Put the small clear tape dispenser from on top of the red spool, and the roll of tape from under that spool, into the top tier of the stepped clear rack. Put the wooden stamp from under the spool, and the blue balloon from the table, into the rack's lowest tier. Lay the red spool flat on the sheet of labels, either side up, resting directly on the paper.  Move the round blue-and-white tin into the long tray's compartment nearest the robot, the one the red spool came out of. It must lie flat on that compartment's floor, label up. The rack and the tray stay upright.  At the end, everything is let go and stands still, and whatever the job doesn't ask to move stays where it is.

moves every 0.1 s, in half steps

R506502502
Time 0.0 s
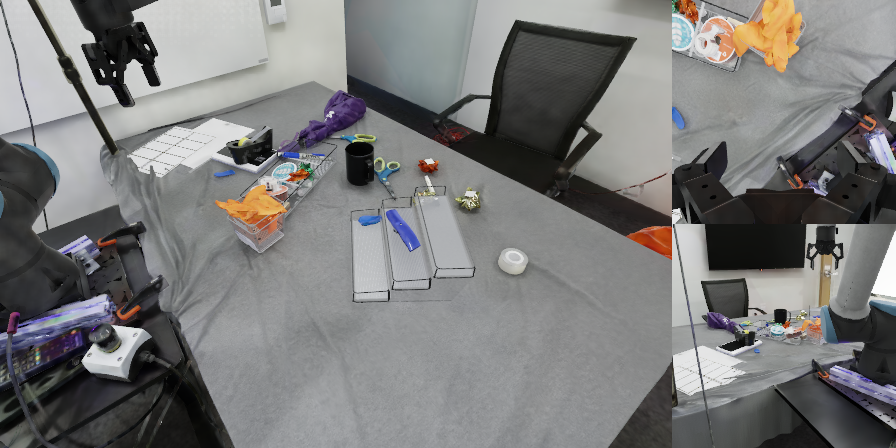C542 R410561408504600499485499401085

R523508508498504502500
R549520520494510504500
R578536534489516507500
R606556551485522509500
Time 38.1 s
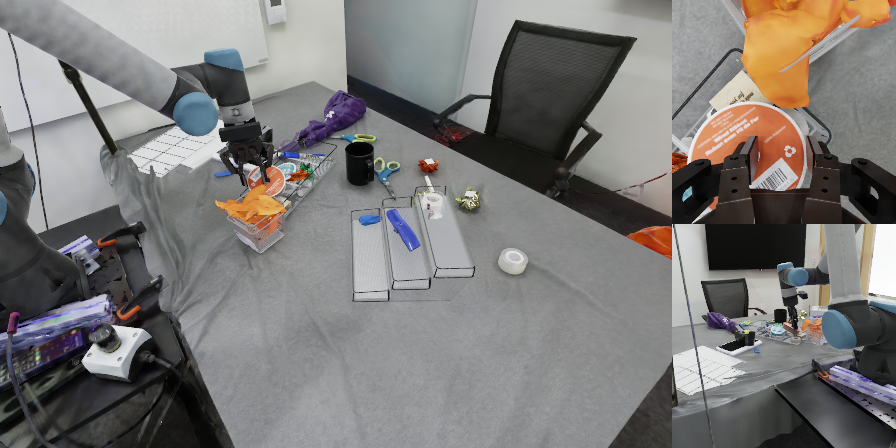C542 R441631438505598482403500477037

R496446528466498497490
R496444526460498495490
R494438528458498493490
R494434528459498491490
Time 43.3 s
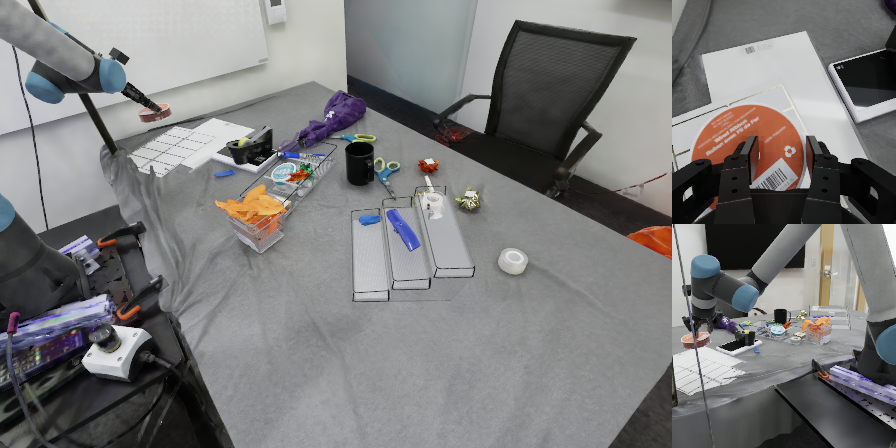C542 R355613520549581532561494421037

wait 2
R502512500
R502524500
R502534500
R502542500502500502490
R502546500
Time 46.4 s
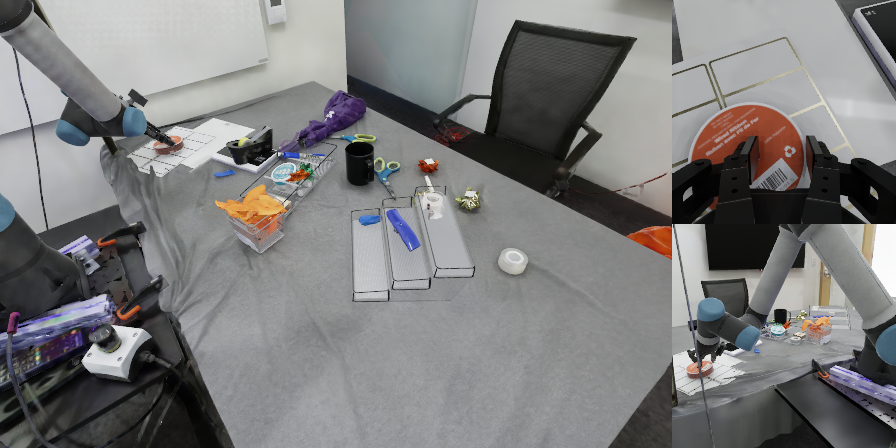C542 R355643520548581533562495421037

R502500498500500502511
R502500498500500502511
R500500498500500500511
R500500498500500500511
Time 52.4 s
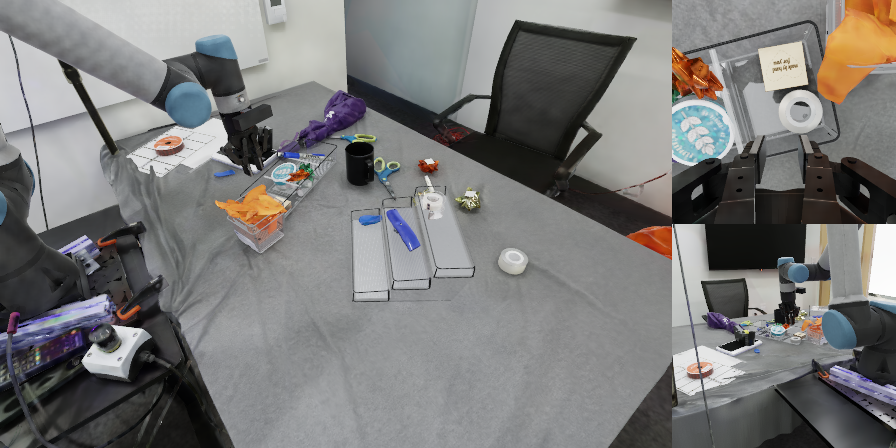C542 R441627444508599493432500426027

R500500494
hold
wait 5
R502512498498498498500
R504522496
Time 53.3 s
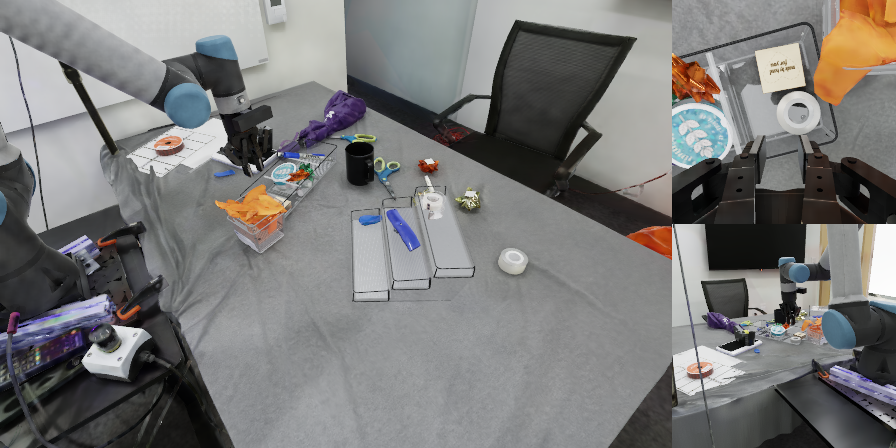C542 R441627443507599493431500427027

R507534492
R507542491496500498500
R507536492
R507536491
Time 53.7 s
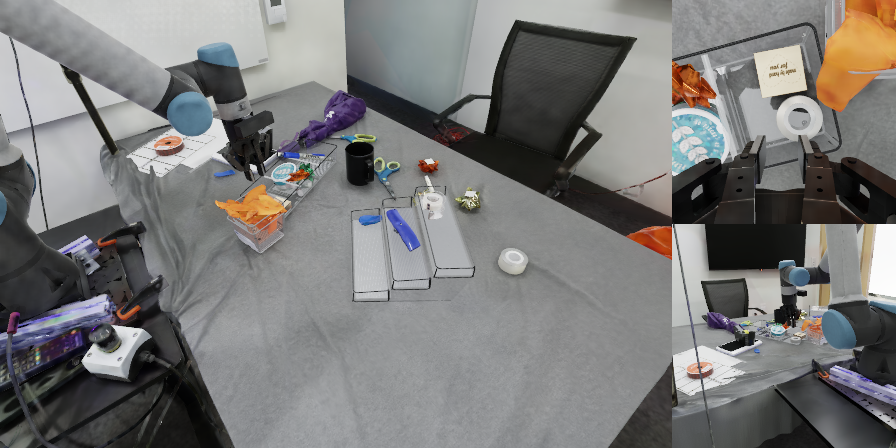C542 R441630442508599492432500427027

R507536491496500498500
R507534491
R505534492
R505532492
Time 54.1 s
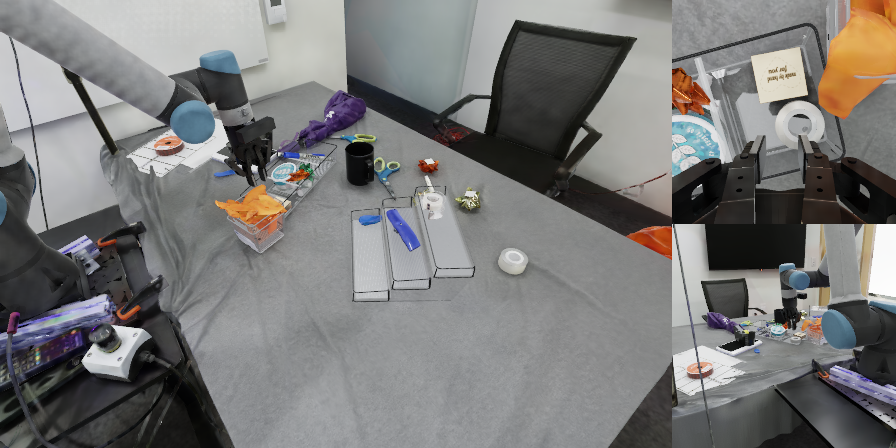C542 R442634441509599491431500427027

R505530492
R504528494
R504528494
R504526494
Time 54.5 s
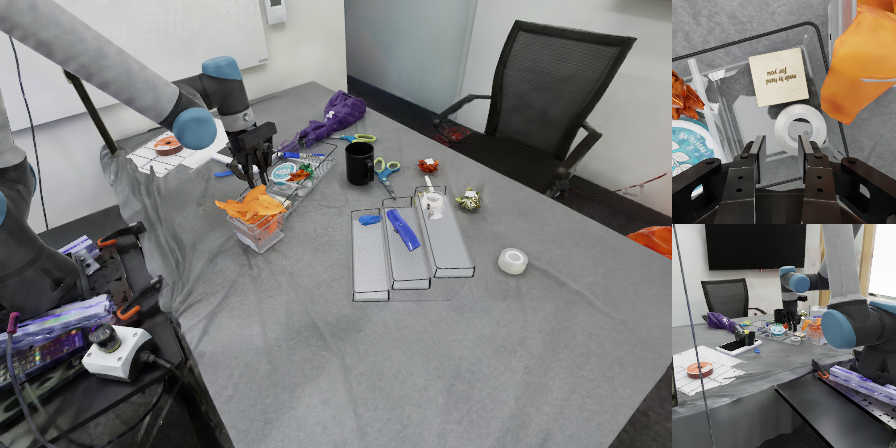C542 R443637441510599491431500427027

R502524496
R502522496
R502520496
R502520496
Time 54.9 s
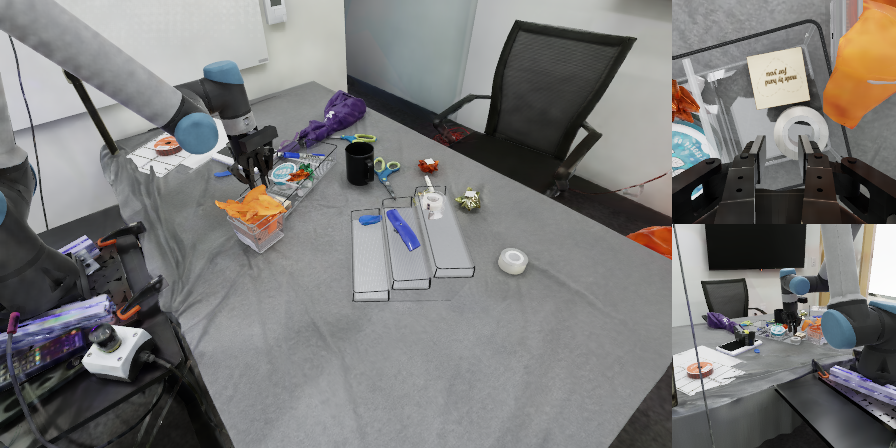C542 R443639441510599491431500427027

R502518496
R502516496
R502516496
R502514496
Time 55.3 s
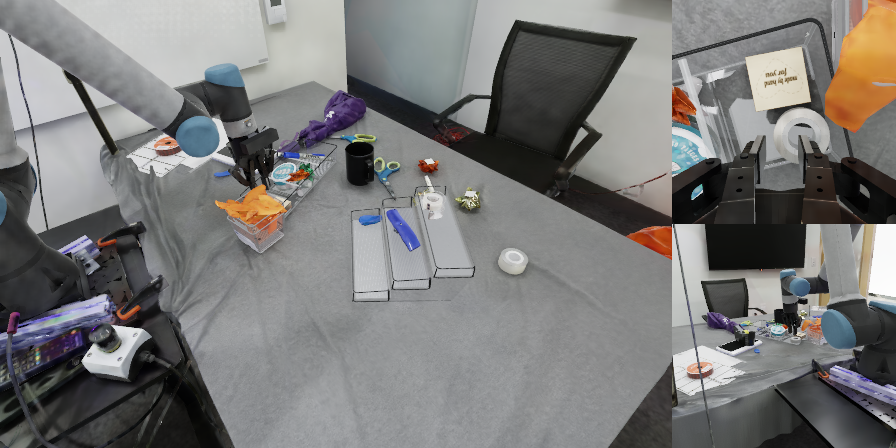C542 R443640440510599491431500427027

R500514498
R500514498
R500514498
R500514498
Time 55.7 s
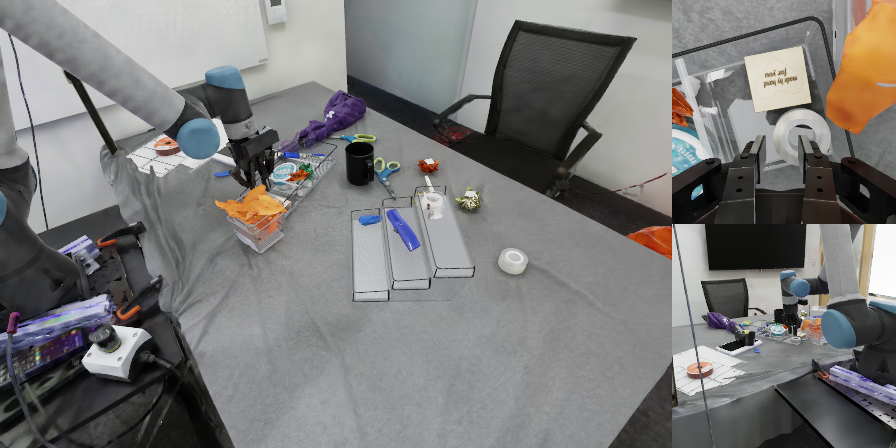C542 R443641440510599491431500427027

R502514498
R502514498
R502512496
R502512496
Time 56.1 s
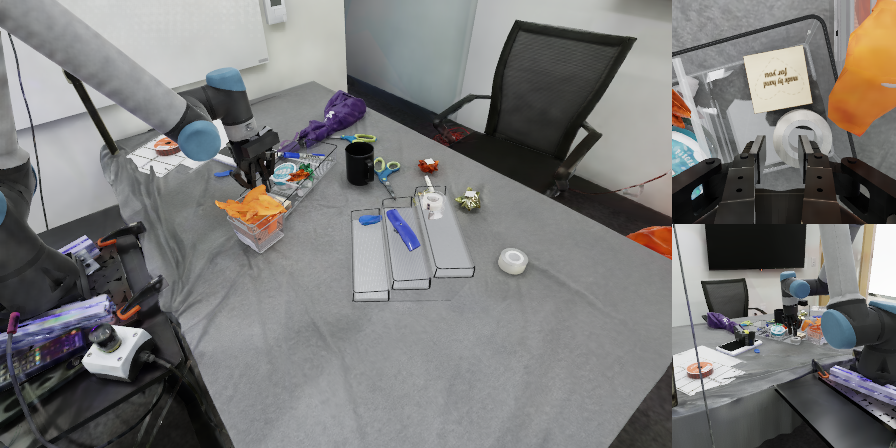C542 R443642440510599491431500427027

R500512496
R500510498
R500510498
R500508498
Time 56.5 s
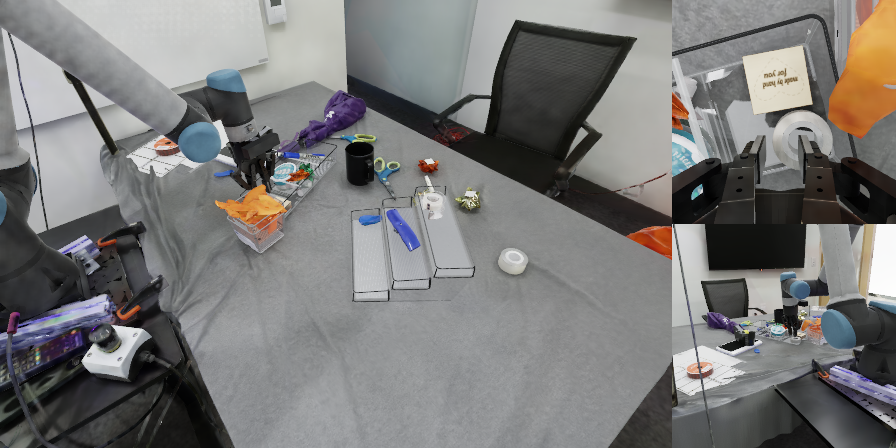C542 R443643440510599491431500427027

R500506498
R500506498
R500504498
hold
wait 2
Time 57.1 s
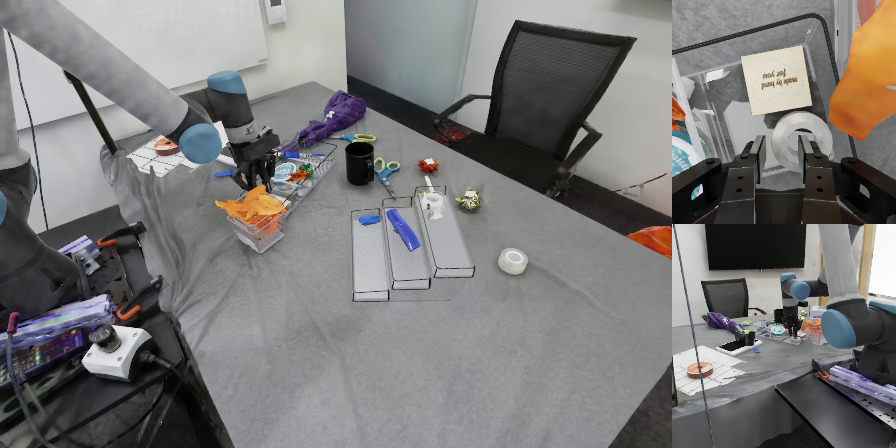C542 R443644440509599491432500427027

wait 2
R502500500
R502502500
R502504500
R502506500
R502506500
R502508500
R502508500
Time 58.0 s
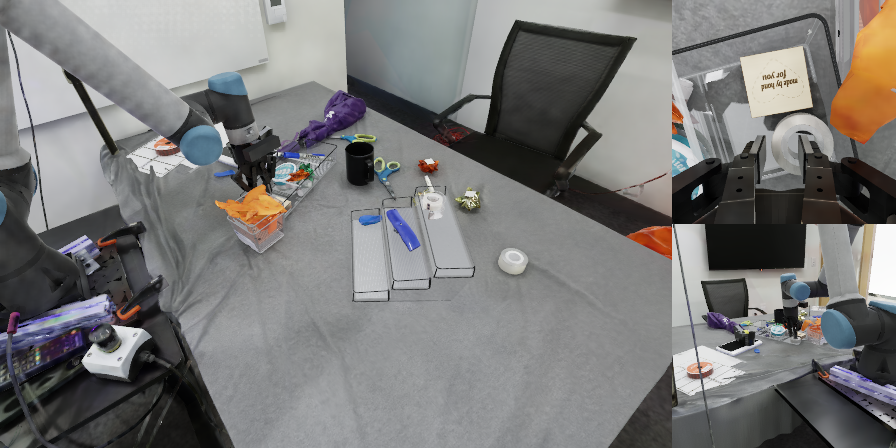C542 R444645440509599491432500427027

R502508500
R500508500
R500508500
R500508500
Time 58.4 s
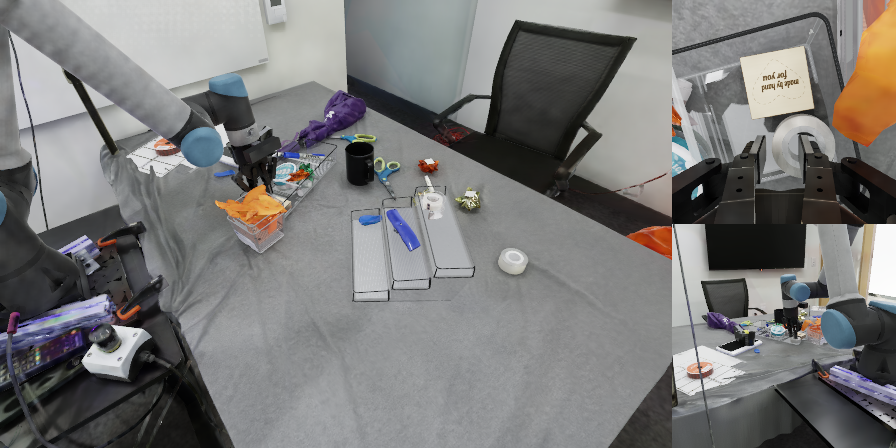C542 R444645440510599491432500427027

R500500500
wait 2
R498496500
R498494500
R498492500
R498492500
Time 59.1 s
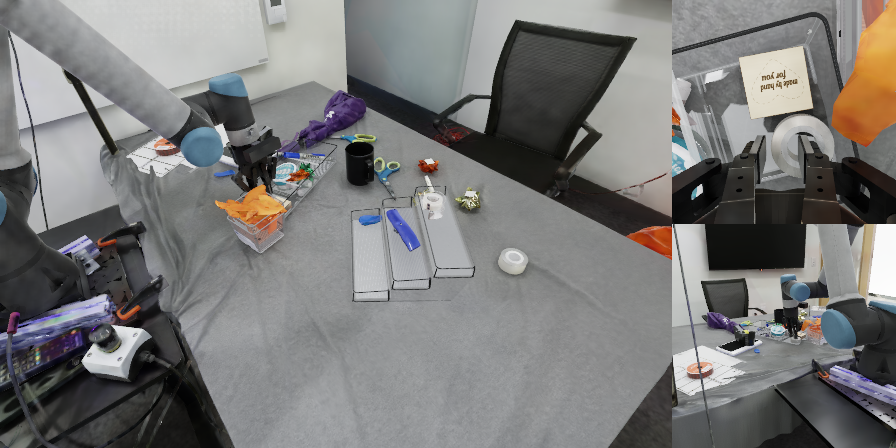C542 R444645440509599491432500427027

R500494500
R500494502
R500494502
R502496502
R502496502
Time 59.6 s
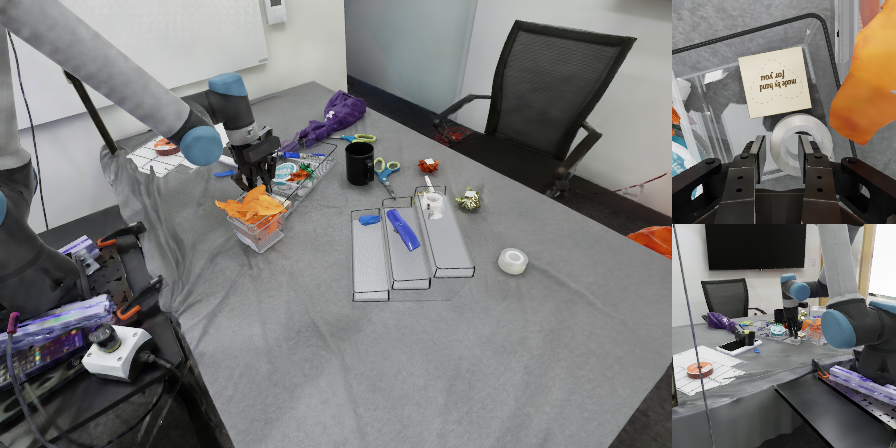C542 R443645439509599491432499427027

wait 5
R500498502493492491500
R500498502483484485500
R500498502476476478500
R498502502470470476500
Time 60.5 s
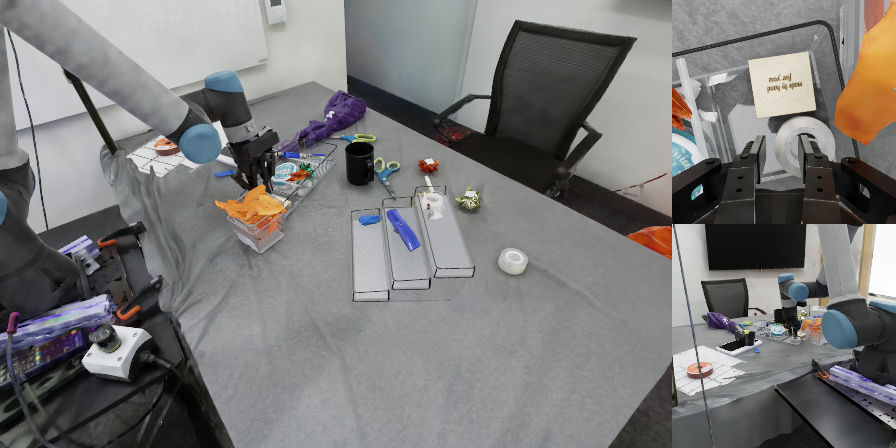C542 R444644440516598486435500424027

R496506500470472478500
R496508500474474480500
R494510500479482486500
R494512498487488493500
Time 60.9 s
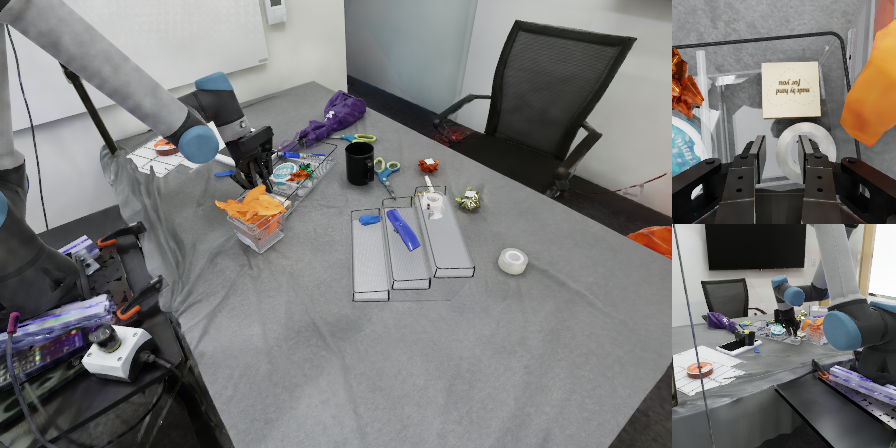C542 R445644440525594479443497418027

R494512498492492497500
R494514498496496500500
R494516498
R492514497
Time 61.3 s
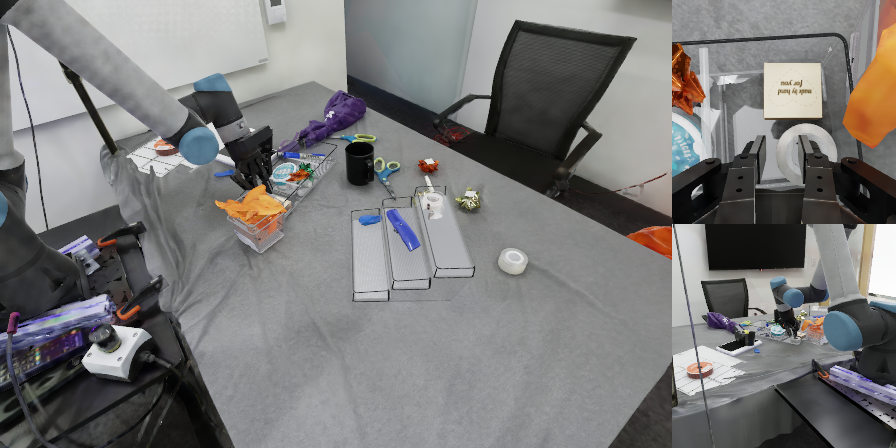C542 R445644440528593477445496417027

R492512497
R492510497
R492510497
R494508498
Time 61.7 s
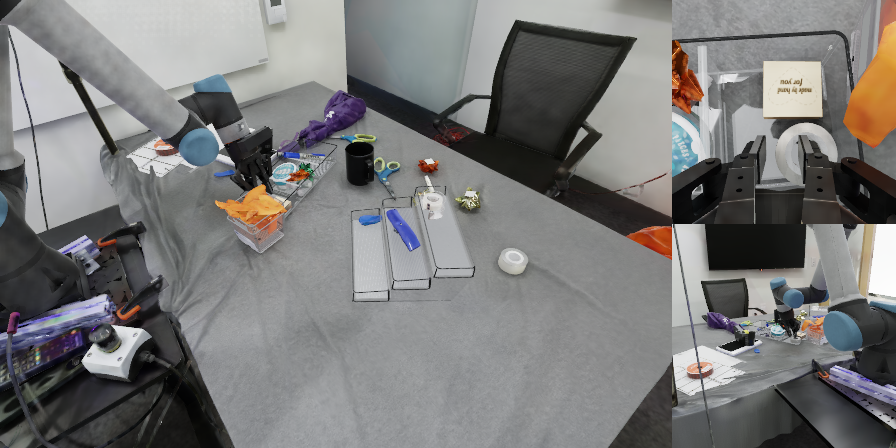C542 R444645440528593477445496416027

R494508498
R496506498
R498504498
hold
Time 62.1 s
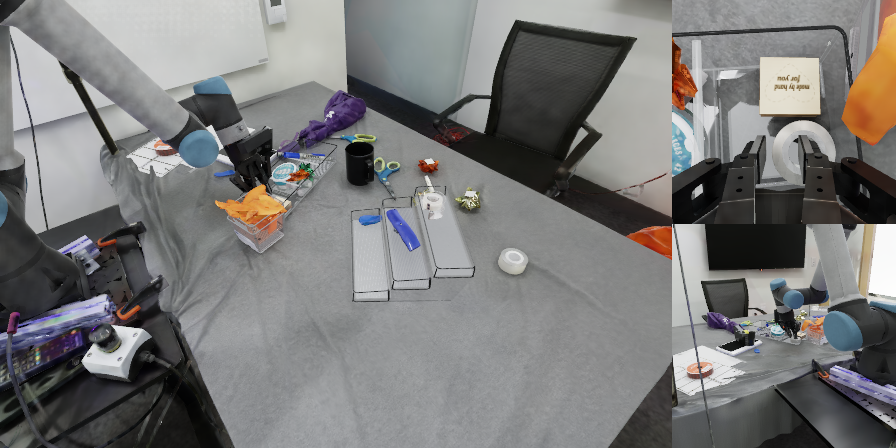C542 R444646440527593477445495416027

hold
hold
hold
R500498500500500500473
R500498500500500500473
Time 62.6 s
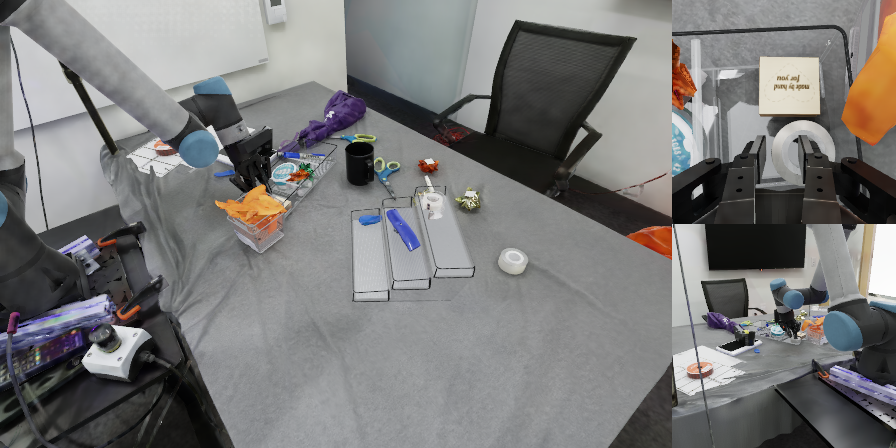C542 R444646440527593477446495416027

R500498500500500500473
hold
R498494500500500500481
R498488502500500500483
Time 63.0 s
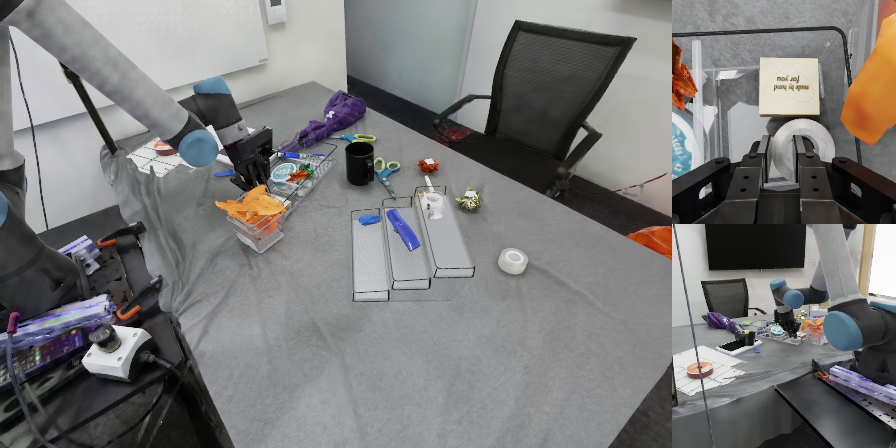C542 R444646440527593476446495416017

R498490502500500500483
R498490502500500500483
R500492502
R500494502
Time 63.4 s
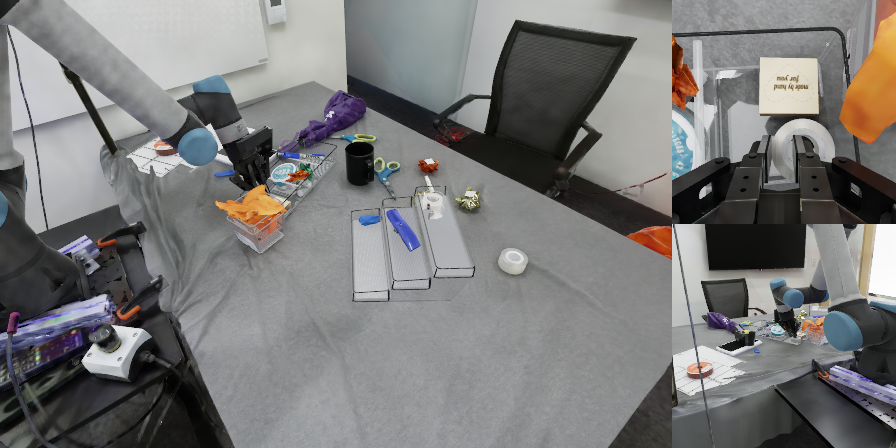C542 R443645440527593476446494416017

R502494502
R502494502
R502484502
R504472504
R507456509
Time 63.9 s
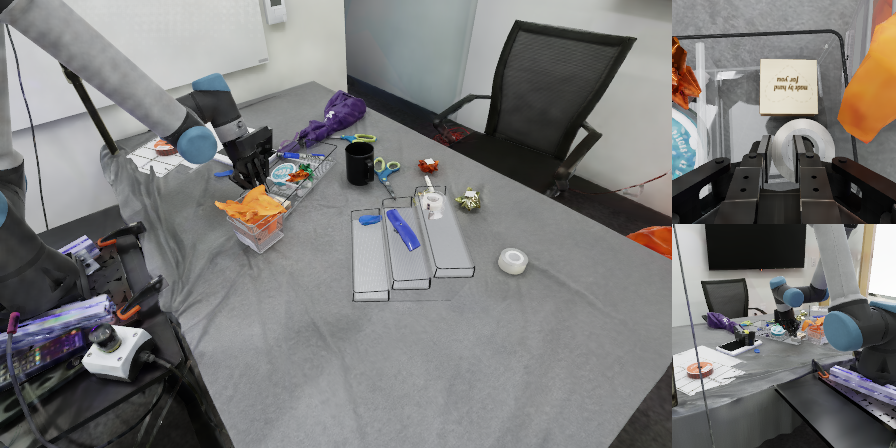C542 R443643440527593476446494416017

R511444513
R515424517
R517406519
R515380517
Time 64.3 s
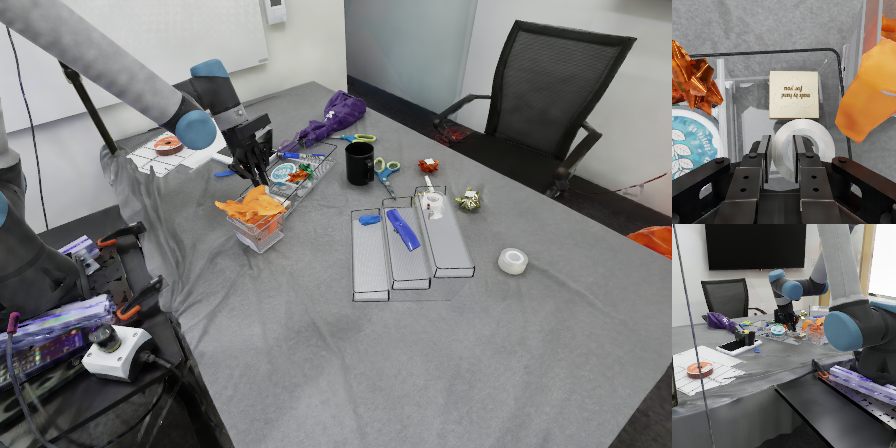C542 R445635442527593476446494416017

R513360515
R511344513
R509332511
R507368509
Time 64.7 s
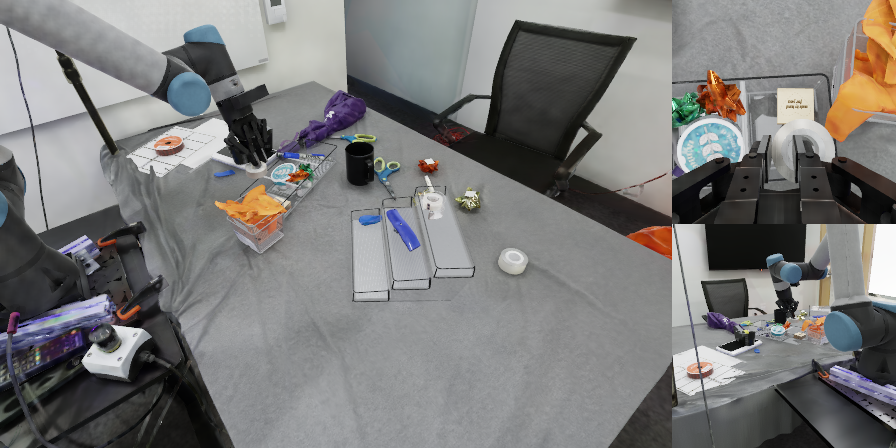C542 R446617443527593476446494416017

R504408504
R502448502
R502474502
R502488502
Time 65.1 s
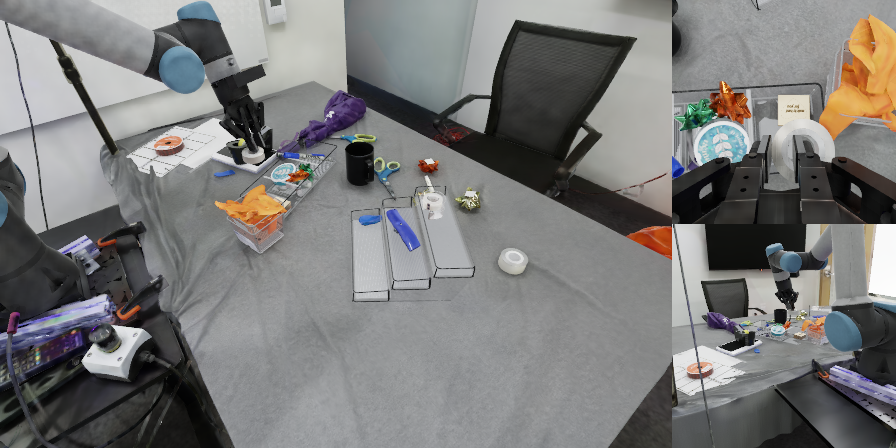C542 R446609444527593476446494416017

R502494502
R502496502
hold
hold
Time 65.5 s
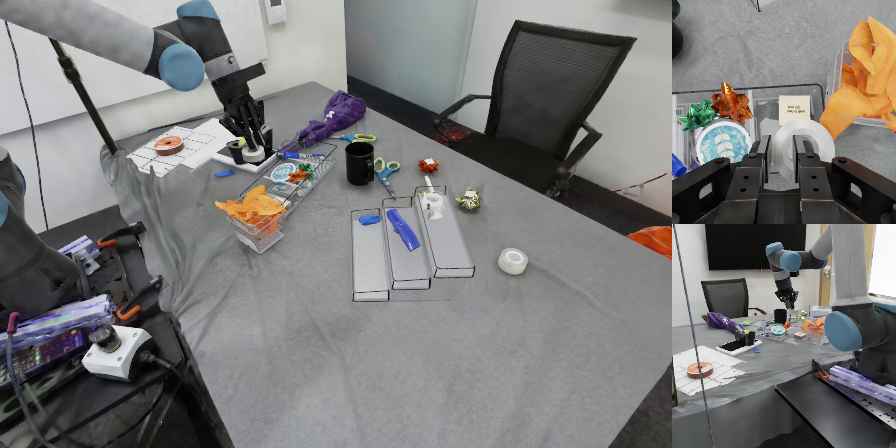C542 R446608444527593476446495416017

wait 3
R510502499
R539502495500496500490
R583502491502492502490
R636502479502486504490
R690504461504482506490
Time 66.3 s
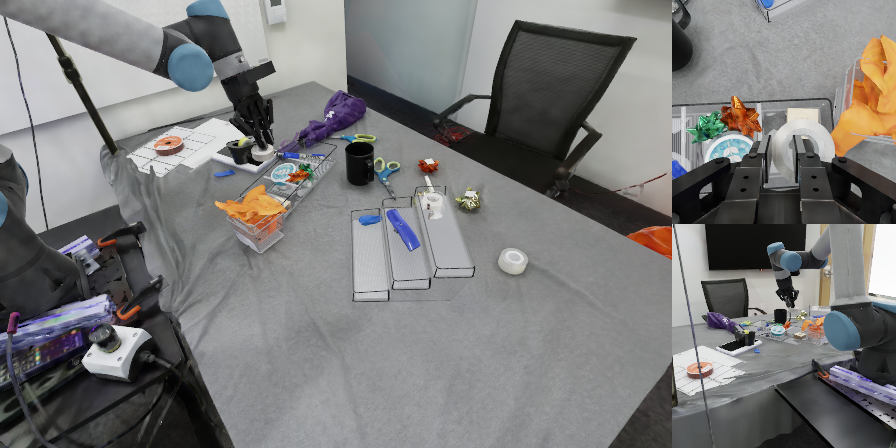C542 R455608443528593478448495415017

R738506437503476508490
R697508443504480506490
R723512419504478506490
R746516389504474504490
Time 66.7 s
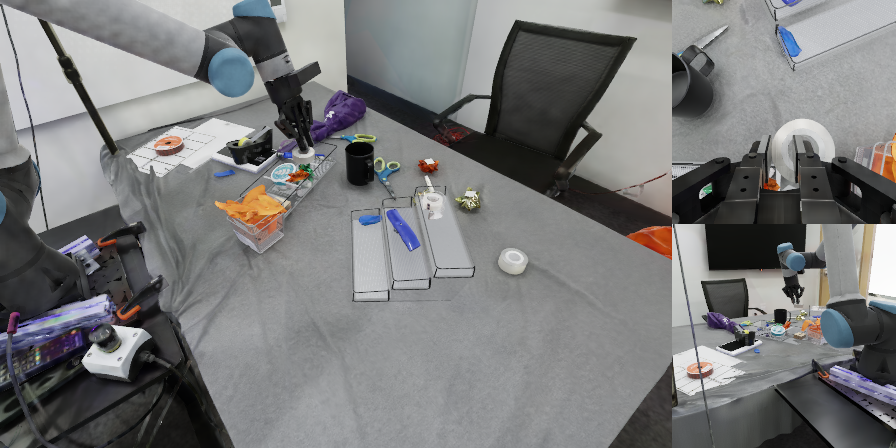C542 R481608437527594481457495410017

R698516405504478502490
R723520373502476500490
R735526342502472498490
R689524367500478498490
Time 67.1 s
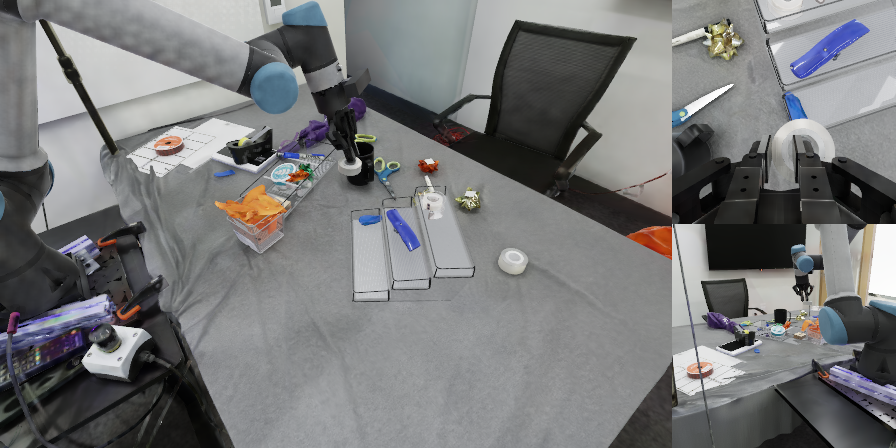C542 R508609423529595485466496406017

R701528337500476498490
R699532315498474496490
R655526348498480498490
R652530333498480496490
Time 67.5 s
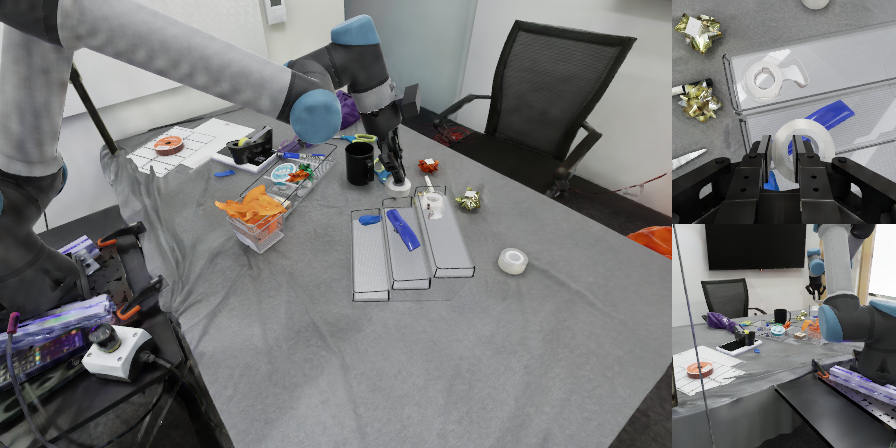C542 R531612404532594488476496403017

R636530334496480496490
R621530341496482496490
R595526367498486498490
R564520407498490498490
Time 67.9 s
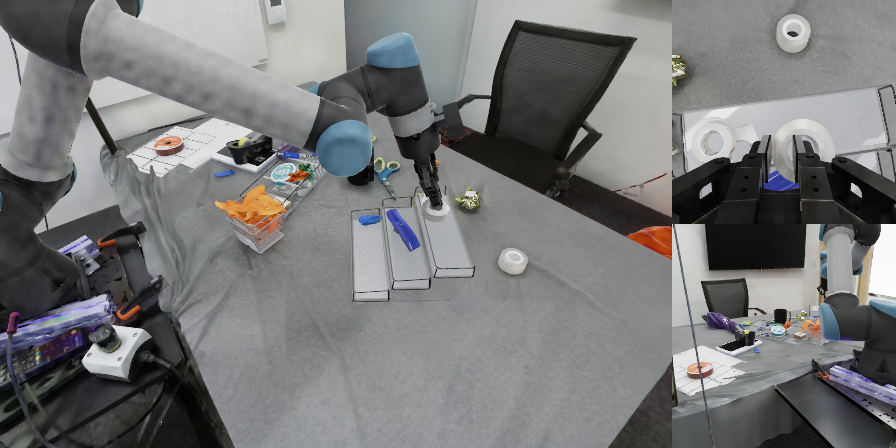C542 R545614386534593489483495402017

R537516441
R519512467
R509510483
R505510488
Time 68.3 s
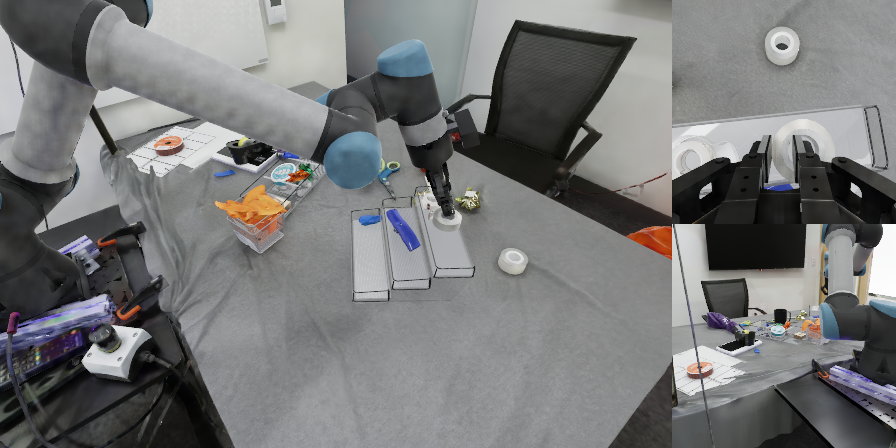C542 R549615382535593489485495401017

R503508492
R500508494
R500506496
R500504498
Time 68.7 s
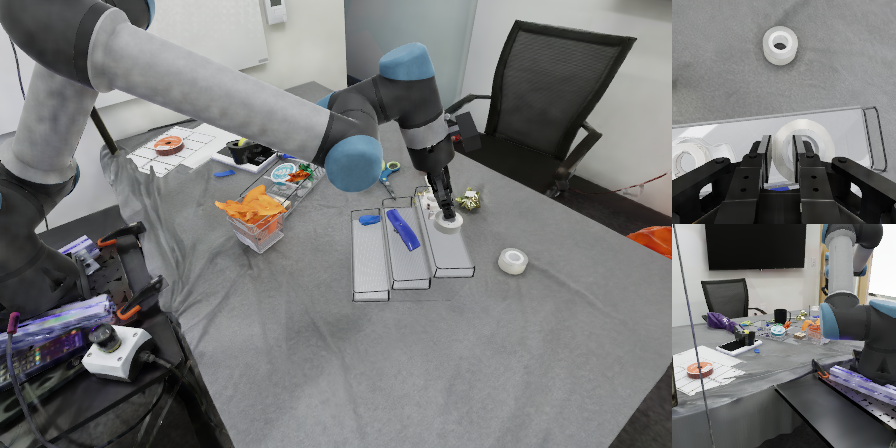C542 R549616381535593490485495401017

hold
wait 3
R500508502
R500518502
R500528502
